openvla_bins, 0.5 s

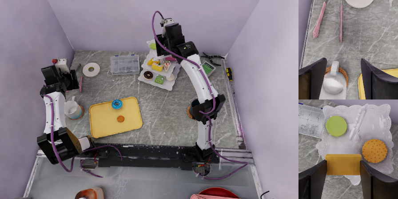R 71 -268 880, -27 -45 85, 95 -27 16, 55. L -426 -90 918, -11 -38 92, 99 -11 7, 57. Camera 972, 1 -46 -89

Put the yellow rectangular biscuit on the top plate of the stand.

128 133 138 127 129 127 124 128 128 128 128 128 128 162
